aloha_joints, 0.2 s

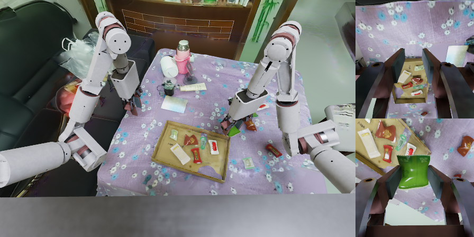R joints 147 -84 -114 -105 50 148 30, 409 -200 195, 0 1 -100, 41 -91 0, 43. L joints -125 -103 132 -109 -24 141 -134, 498 145 198, 1 -1 -100, 95 -30 1, 30. Torso joints 502. Base. Head 0 57. Camera 117 1 716, 54 -2 -84, -1 -100 1
[-2.188, -1.800, 2.310, -1.902, -0.418, 2.454, -2.334, 0.38, 2.566, -1.466, -1.993, -1.829, 0.871, 2.589, 0.522, 0.55, 0.502, 0.000, 0.000, 0.000, 0.000, 1.000]

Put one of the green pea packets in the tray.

[-2.188, -1.800, 2.310, -1.902, -0.418, 2.454, -2.334, 0.39, 2.580, -1.450, -2.016, -1.827, 0.917, 2.571, 0.559, 0.50, 0.502, 0.000, 0.000, 0.000, 0.000, 0.999]
